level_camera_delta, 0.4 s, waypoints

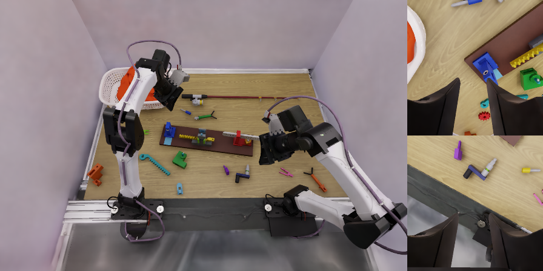R 227 739 321, -40 88 25, 87 28 41, 43. L -148 787 594, 27 94 20, 71 -6 -70, 39. Camera 938, 0 87 49, 100 -1 0

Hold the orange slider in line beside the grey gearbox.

R559479590534501494501 L388519455474486534501
